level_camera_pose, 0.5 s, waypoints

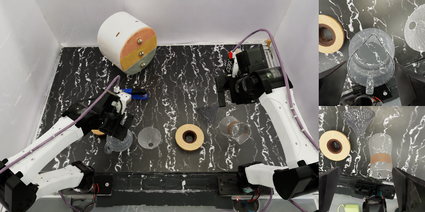R 235 707 445, -8 87 48, 99 2 14, 88. L -192 813 391, 22 88 41, 89 -1 -46, 76. Camera 952, -3 85 52, 100 4 0
R559677361492587548599502514088 L452703348522588541589499454076

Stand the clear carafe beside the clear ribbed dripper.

R567690355491576565600507506089 L452712347522589541589499454035
